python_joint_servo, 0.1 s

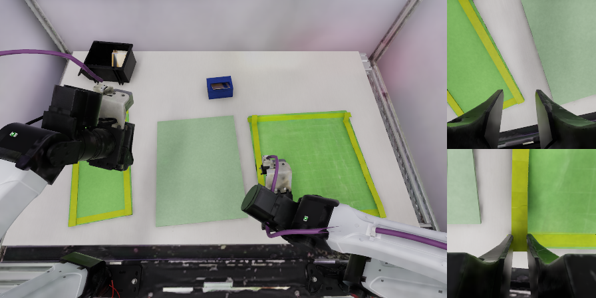R joints 61 74 40 -37 25 52, 152 -116 44, 50 5 -87, 9 -100 0, 16. L joints -16 68 63 -54 -1 -1, 258 237 170, 50 -12 -86, -25 -97 0, 35. Camera 3 8 709, 45 -1 -89, -1 -100 1
right.servo_j([1.061, 1.298, 0.692, -0.649, 0.428, 0.916])
right.gripper.move(0.016)
left.servo_j([-0.276, 1.188, 1.096, -0.936, -0.026, -0.016])
left.gripper.move(0.035)

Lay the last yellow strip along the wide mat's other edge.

right.servo_j([1.064, 1.309, 0.692, -0.664, 0.432, 0.940])
right.gripper.move(0.001)
left.gripper.move(0.036)
